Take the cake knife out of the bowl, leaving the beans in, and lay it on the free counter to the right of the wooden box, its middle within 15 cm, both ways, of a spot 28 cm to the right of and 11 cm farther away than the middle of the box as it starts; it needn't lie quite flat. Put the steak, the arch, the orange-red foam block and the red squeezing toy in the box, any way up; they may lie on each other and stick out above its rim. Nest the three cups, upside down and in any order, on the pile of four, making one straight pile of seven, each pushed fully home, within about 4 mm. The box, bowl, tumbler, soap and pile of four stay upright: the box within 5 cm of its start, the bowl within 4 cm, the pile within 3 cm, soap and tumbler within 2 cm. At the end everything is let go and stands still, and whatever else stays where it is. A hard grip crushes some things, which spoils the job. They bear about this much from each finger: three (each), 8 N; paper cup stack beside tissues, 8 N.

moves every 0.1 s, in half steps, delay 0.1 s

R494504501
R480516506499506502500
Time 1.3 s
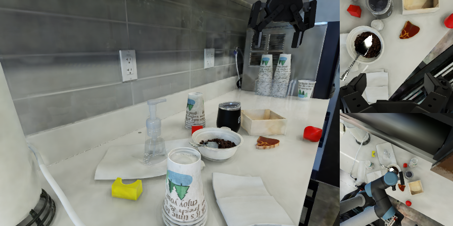C519 R567503376498600501600503495085

R460536510496512502500
R438558513495520504500
R419576508493524503500
R403590500491528504500
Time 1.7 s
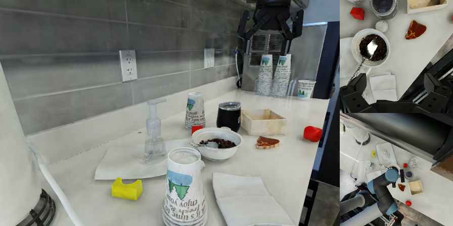C519 R558511379495600500599505484085

R393602489489530502500
R388610474489530502500
R388614460487532501500
R396614448488530500500
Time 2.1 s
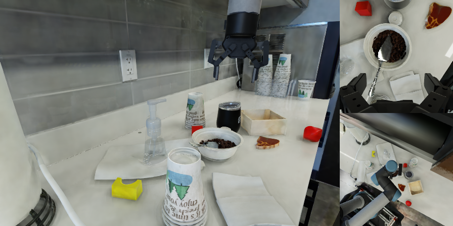C519 R538529376493600495594505466085

R404610442487530499500
R419600437489526498500
R434586439489522498500
R454568450492516497500
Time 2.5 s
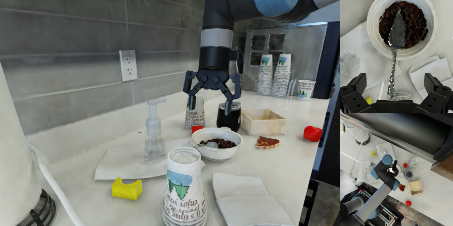C519 R522546366492599490587502450085

R475544465495510497500
R490524482497506498500
R499510490
R503508495
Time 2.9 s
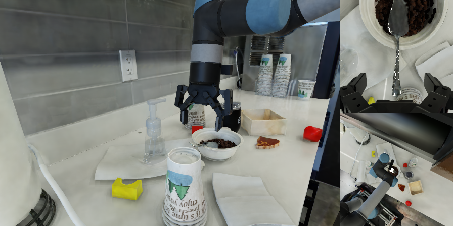C519 R518551362492599489584500446085

R503506495
R503506495
R502504497
R502504497
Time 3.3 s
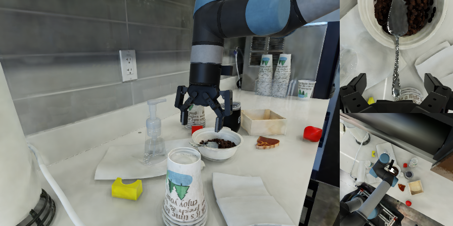C519 R519551362492599488584500446085

hold
hold
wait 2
R501522503
R501560503500506500500
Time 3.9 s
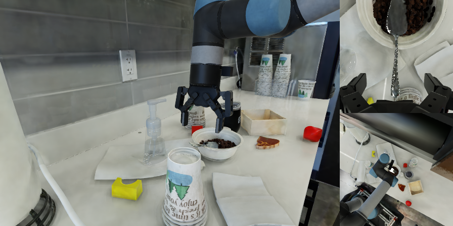C519 R519552362493599488584500446085

R502578504500508500500
R502552501500506500500
R502516501
hold
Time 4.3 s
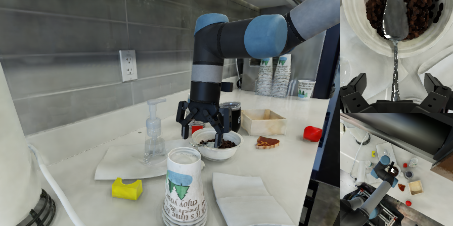C519 R519562362492599488582500443085

hold
hold
R500500500500500500460
R500500500500500500460
R500500500500500500460
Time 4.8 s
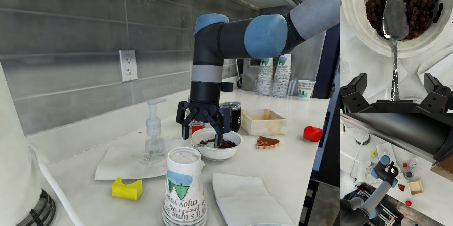C519 R519562362492599488582500443068

R500500500500500500460
R500500500500500500460
R500498500500500500460
R500500500500500500466
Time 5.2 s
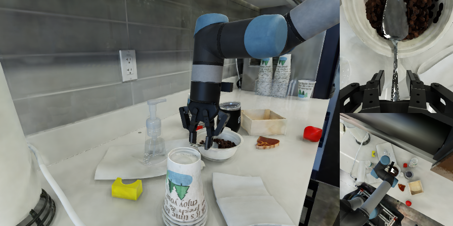C519 R519562362492599488582500443018

R499500502500500500482
R499500502500500500490
R499500502500500500490
R500500500500500500490
hold
R498478499
R492430490
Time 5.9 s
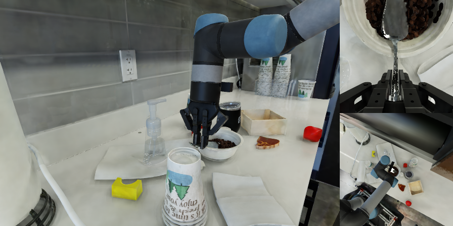C519 R519561362492599488582499443010

R490384482
R491388480
R496436488
R498480496
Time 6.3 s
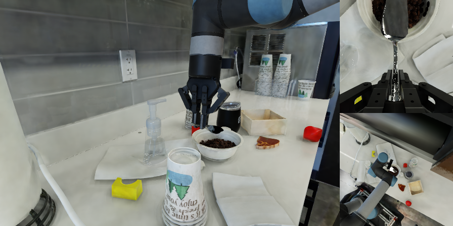C519 R518545359493599488582499443010

hold
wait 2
R515474540503500502490
R560422626512500503490
R613372695522500502490
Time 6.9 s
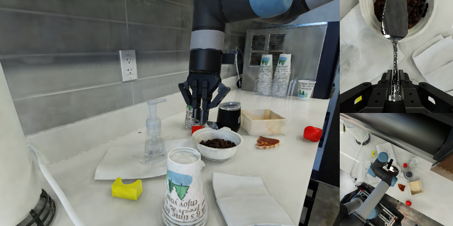C519 R521540366492599490582501443010

R621378678522500499490
R574432592513500499490
R524482525
hold
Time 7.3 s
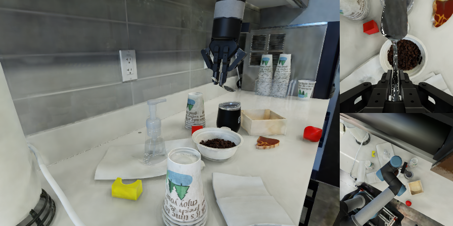C519 R536525389492600500582507444010

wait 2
R507508519
R522524570504500498490
R551552644509500496490
R591580709516500494490
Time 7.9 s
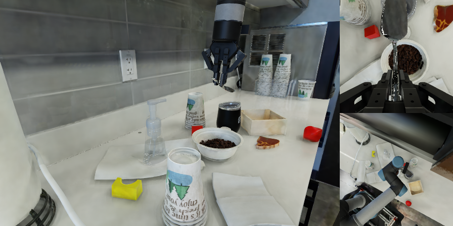C519 R539528399493600502583507444010

R640606747520502491490
R606576666513502491490
R639586666512502489490
R681602671511500486490
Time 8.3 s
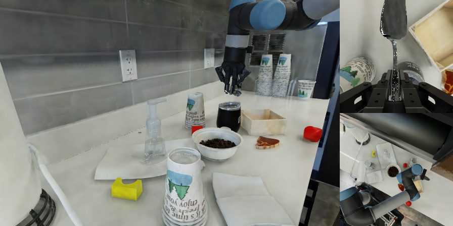C519 R559542433498599512583509444010

R665594651510500488490
R676594626509502486490
R691596609510502485490
R675588594506502487490
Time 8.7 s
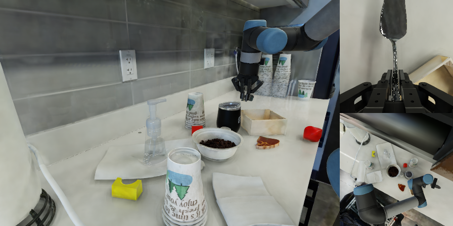C519 R594561461507598519583505444010

R655574562505502489490
R631564543502502489490
R635566541503502488490
R561532515
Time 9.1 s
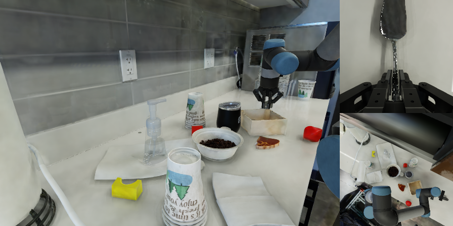C519 R620573471514597521582500443010

R517510503
R500504500
R500504500
hold
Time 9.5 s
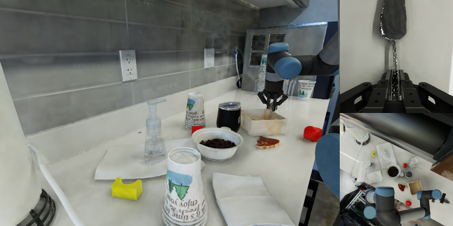C519 R622574471515597521582500443010

hold
hold
hold
R500500500500500500540
R500500500500500500540
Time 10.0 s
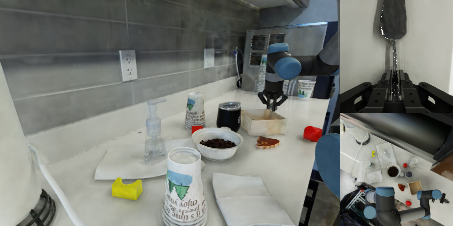C519 R622575471515597521582500443010

R500500500500500500540
R500500500500500500540
R500500500500500500540
R500500500500500500539
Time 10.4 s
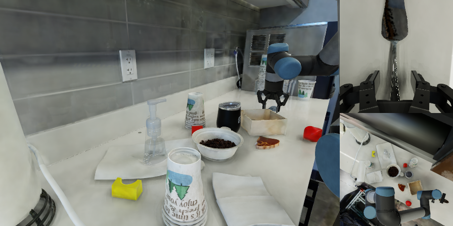C519 R622575471515597521582500443059

R500500500500500500526
R500500500500500500513
hold
hold
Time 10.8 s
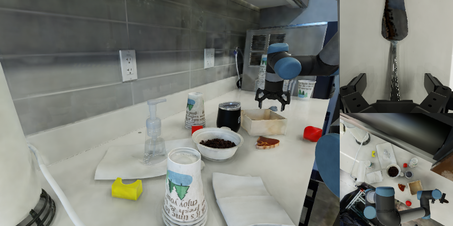C519 R622575471515597521582500443085

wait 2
R492488486
R472462447498500503500
R448432396496500507500
R433420358493500507500
R436428358493498507500
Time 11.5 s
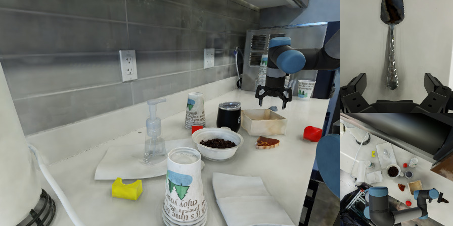C519 R615566456512597519582501443085

R454454393495498504500
R477478447
R492494483
R498498496
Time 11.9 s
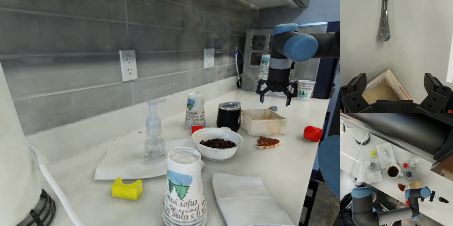C519 R610560443510598517583501444085

R498500496
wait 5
R477496473498500503500
R423490404490500508500
R368488315483500513500
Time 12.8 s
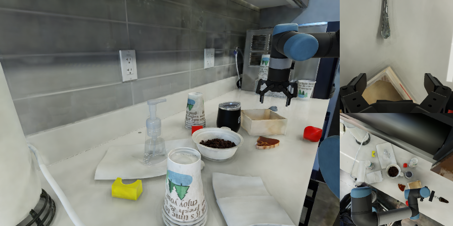C519 R605559438508599515583501444085

R349496253476498516500
R370506252477498514500
R417510317483500508500
R462506410492500502500
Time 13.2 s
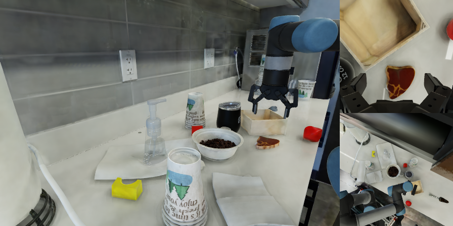C519 R582560396500600501583500444085

R492502476
hold
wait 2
R505524510
R513580525500494500500
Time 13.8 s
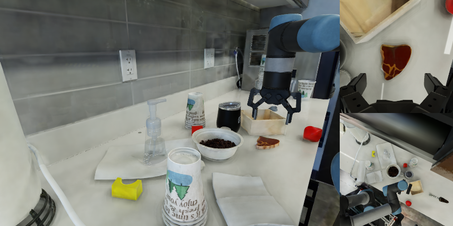C519 R581560393500600500583500444085

R521630530500490500500
R520624520499490502500
R512568507
R504520500
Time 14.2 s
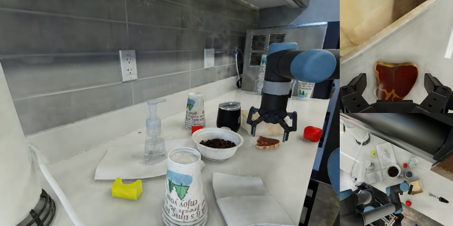C519 R584579397500600500586500448085

hold
hold
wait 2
R500500500500500500460
R500500500500500500460
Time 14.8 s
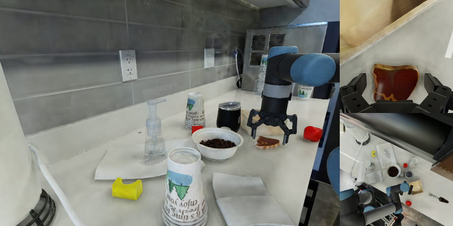C519 R584580397500600500586500448084

R500500500500500500460
R500500500500500500460
R500498500500500500460
R499498502500500500460
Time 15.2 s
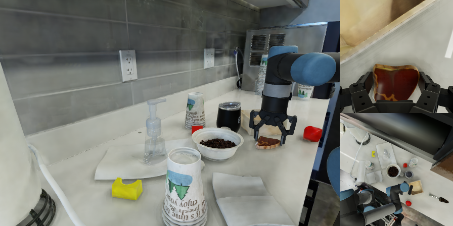C519 R584580397500600500586500449066

R500496500500500500460
hold
hold
R508474503501504498490
R523422501501514498490
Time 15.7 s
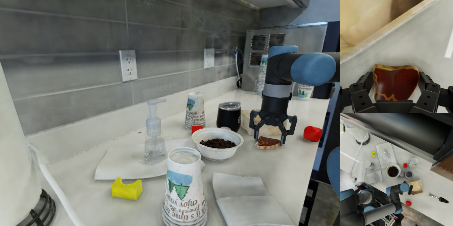C519 R584579397500600499586500448066

R539372491501522498490
R536376487502522501490
R520430491502512501490
R506478499
